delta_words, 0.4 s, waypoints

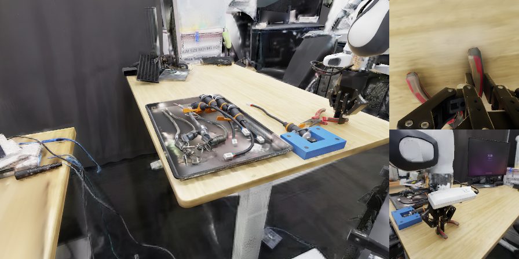R 471 329 648, -1 100 -1, 23 -1 -97, 18. Camera 346, -1 48 88, 100 3 0

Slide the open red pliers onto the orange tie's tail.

R left 12 near 12 cw 1 close 18
